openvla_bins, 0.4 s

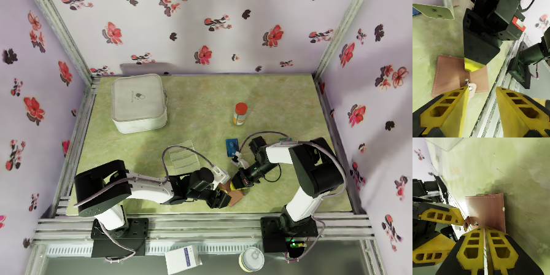R 107 195 977, -70 61 39, 58 16 80, 0. L 70 215 932, 76 24 60, 49 39 -78, 42. Camera 972, 0 -50 -87

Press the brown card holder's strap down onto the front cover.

128 128 128 128 127 127 0 128 129 128 128 128 129 116
